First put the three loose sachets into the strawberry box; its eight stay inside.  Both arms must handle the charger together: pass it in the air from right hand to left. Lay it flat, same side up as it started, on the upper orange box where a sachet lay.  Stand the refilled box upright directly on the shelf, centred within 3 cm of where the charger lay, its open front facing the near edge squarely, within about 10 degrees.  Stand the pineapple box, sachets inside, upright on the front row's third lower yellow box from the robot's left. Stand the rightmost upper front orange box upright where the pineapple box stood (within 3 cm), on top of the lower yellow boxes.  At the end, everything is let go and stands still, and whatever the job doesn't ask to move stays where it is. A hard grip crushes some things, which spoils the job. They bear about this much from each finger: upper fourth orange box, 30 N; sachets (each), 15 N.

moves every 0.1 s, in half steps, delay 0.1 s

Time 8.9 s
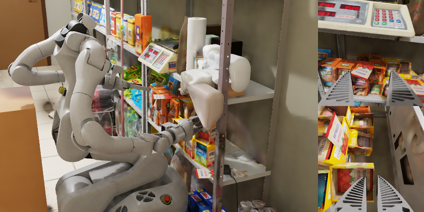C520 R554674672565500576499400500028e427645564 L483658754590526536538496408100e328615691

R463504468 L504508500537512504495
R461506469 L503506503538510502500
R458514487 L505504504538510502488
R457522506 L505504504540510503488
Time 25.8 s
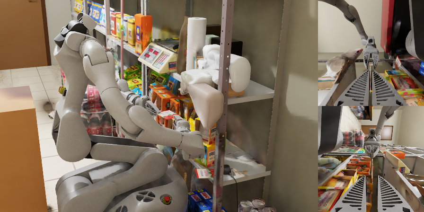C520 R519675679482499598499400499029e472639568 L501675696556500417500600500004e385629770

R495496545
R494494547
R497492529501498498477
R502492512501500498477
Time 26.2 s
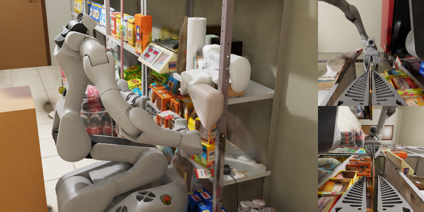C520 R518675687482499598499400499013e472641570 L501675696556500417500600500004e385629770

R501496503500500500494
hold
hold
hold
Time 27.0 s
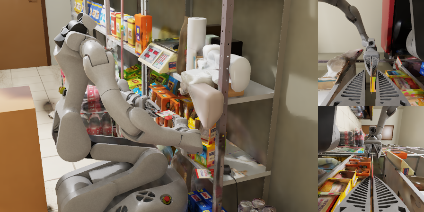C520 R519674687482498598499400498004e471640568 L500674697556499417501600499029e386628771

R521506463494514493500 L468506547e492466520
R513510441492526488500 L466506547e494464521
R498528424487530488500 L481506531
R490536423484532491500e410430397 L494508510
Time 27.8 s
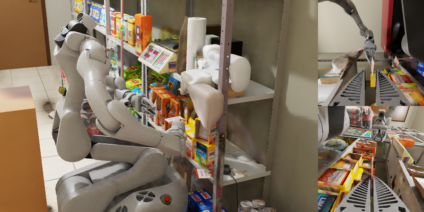C520 R527674667516508598484402511004e450626547 L495674705556499417500600499029e384623774

R482534449485534494500
R484528459488534493500
R488524465489534491500e389494498
R499516471489536491500e393502509
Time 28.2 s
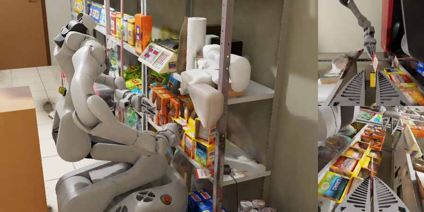C520 R526678660537514592482404522004e433619541 L495674705556499417500600500029e384623774

R505508476489536489500
R509502478490536487500
R511504478490536487500
R518502477490536487500
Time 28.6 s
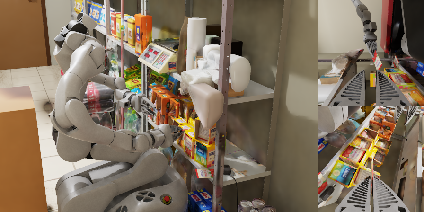C520 R527680655559518579481408535004e415621545 L495674705556499417500600500029e384623774

R523500475491536485500
R527494476493534486500
R530492480494530489500
R526492484496524490500
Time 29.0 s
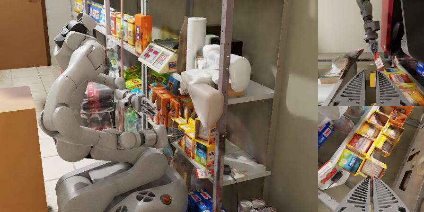C520 R531682650578517560483414548004e402625554 L495674705556499417500600500029e384623774

R516492491499514493500
R514498493498512495500
R512500492496512494500
R513498490498514495500
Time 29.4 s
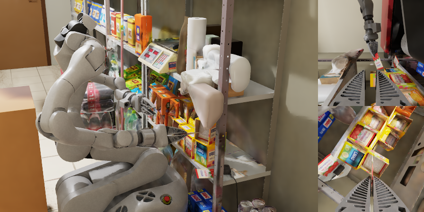C520 R533681649584515553484415550004e398629559 L495674705556499417500600500029e384623774

R513498490498514495500
R513500490496514494500
R512500492497510497500
R508498497
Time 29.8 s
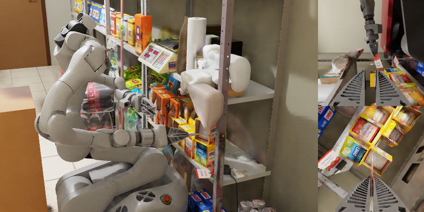C520 R535682647588514545486417554004e396632564 L495674705556499417500600500029e384623774

R503496499
hold
hold
hold
hold
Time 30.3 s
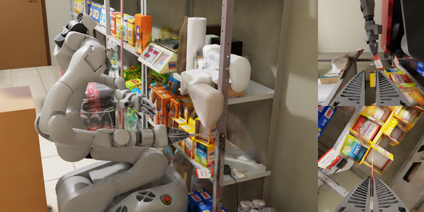C520 R535682647589514544486417554004e396633565 L495674705556499417500600500029e384623774

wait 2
R514504514498502499500
R527508528
R536510529502504501500
R533512531
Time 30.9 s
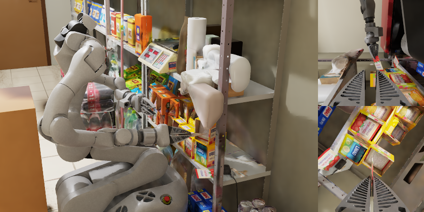C520 R539682650590514542487417555004e397636568 L495674705556499417500600500029e384623774

R520516521511508511500
R509520510522512522500
R501520507526512526500
R501518507526512526500
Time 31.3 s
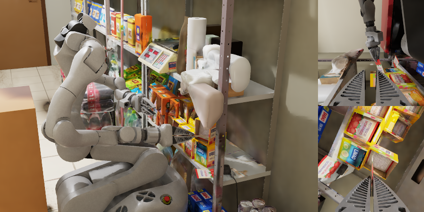C520 R542686653591520537501411545004e398640575 L495674705556499417500600500029e384623774

R501520507526512528500
R501518507526512526500
R500516504519508518500
R501516503513506512500
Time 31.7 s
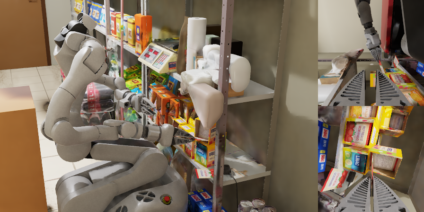C520 R542691654589530534521406529004e397641579 L495674705556499417500600500029e384623774

R511482509511502500516
R519450518513500490516
R523438522514500486524
R523444524516500487517
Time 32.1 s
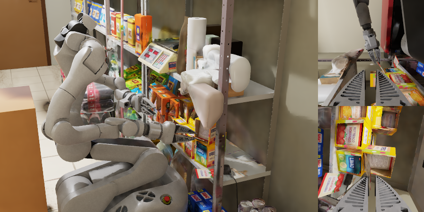C520 R545684656591523535517404520026e397643581 L495674705556499417500600500029e384623774

R523450529516498487524
R524456531513498488517
R526470532513500488508
R526480532516500487500
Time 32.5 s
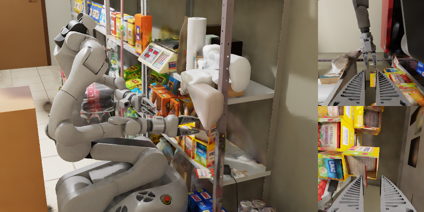C520 R550674662592510537507401510049e400646585 L495674705556499417500600500030e384623774

R526492528509498493500
R522498526
R518498525
R510500517
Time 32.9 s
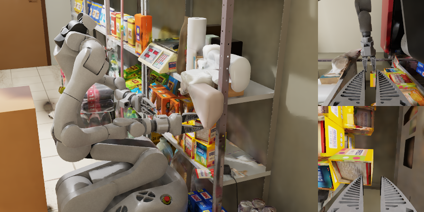C520 R555672666593506537504400506049e403649589 L495674705556499417500600500030e384623774

R507500514
R507504516
R507504514
R508504512
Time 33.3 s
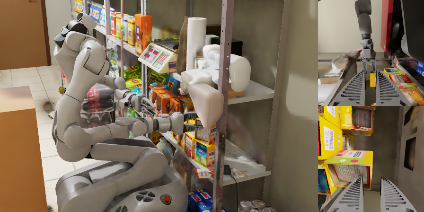C520 R557672668593506537504400506049e405650590 L495674705556499417500600500030e384623774

R507504514
R507504514
R506504513
R503504510
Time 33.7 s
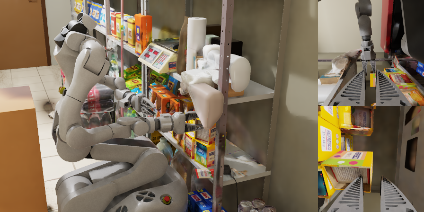C520 R558672669593506537504400506049e407651592 L495674705556499417500600500030e384623774

R500504506
R499504504
R499504504
hold
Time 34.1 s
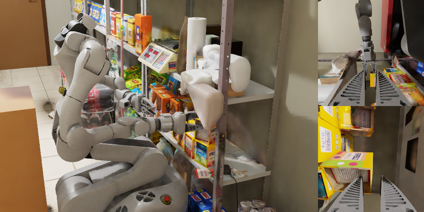C520 R559672670592506538504400506049e407651592 L495674705556499417500600500030e384623774

hold
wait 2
R478500480
R453500462
R442506451
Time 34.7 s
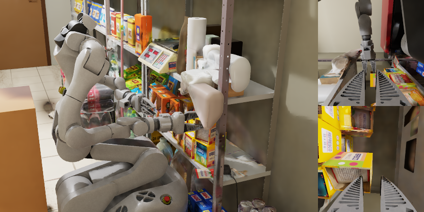C520 R555672667592505538503400506049e404649590 L495674705556499417500600500030e384623774

R447528451499502502500
R453546451500504500500
R465548458
R474556462499504502492
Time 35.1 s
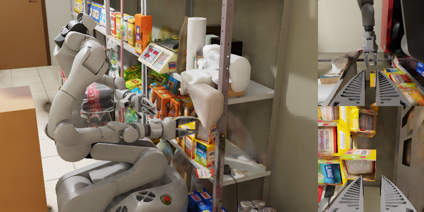C520 R545677660593505537503400505049e397644585 L495674705556499417500600500030e384623774

R478564463500506500492
R477570465
R477570465500506500500
R477568465501506498500
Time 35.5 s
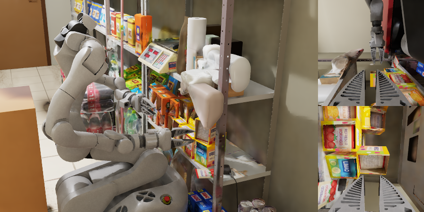C520 R541690654594503535502400504040e396644586 L495674705556499417500600500030e384623774

R479568468
R486566471503504499489
R490566470503506499489
R492562473503506499500
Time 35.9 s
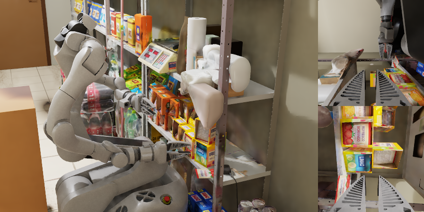C520 R537704648595502532501400503028e397646590 L495674705556499417500600500030e384623774

R503562475501504498500
R514566476501504498500
R520560478501504496500
R515534489
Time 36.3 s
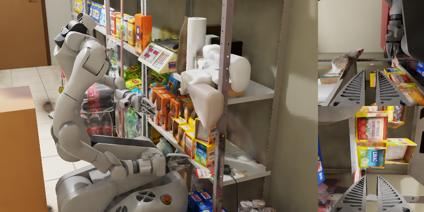C520 R537715644595501530500400502028e402649594 L495674705556499417500600500030e384623774

R515526491
R514528486503504499500
R514530486
R515522491
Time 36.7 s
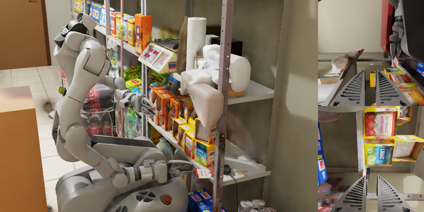C520 R539722643596500529499400501028e408653598 L495674705556499417500600500030e384623774

R513518490
R510514491
R507510492
R507508492
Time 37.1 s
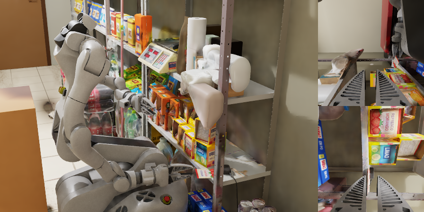C520 R541726642596500528499400501028e412655601 L495674705556499417500600500030e384623774

R507508492
R507508492501504498500
R507508492e511504520
R506506491
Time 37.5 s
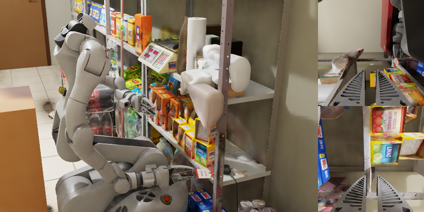C520 R542728641596499527499400500028e414655602 L495674705556499417500600500030e384623774

hold
hold
R503498497
R503498497
hold
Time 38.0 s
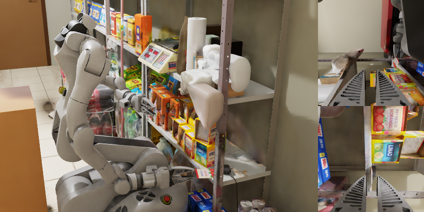C520 R542728641596499527499400500028e415656604 L495674705556499417500600500030e384623774

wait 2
R514498502
R531496504
R538496507
R538496507
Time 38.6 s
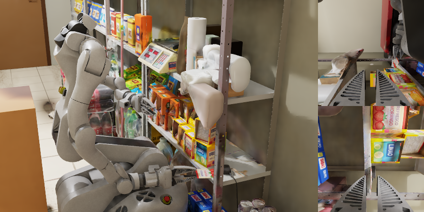C520 R547728641596499527499400500028e417656604 L495674705556499417500600500030e384623774

R525498503500500500478
R511500500500500500478
R503502497499500502493
R501502496
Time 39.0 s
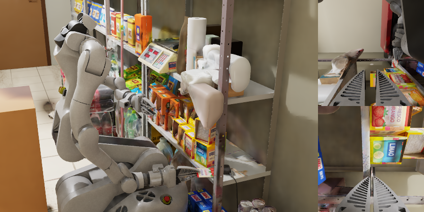C520 R550727642596499527499400500003e419657605 L495674705556499417500600500030e384623774

R500500496
R497504497
R480486490497496501500
R463466485495494502500
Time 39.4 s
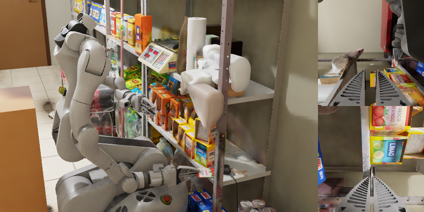C520 R549726642596499528499400500003e415655600 L495674705556499417500600500030e384623774

R434454476486482503500
R411450469477472504500
R405450468474468505500
R408450478476468506500
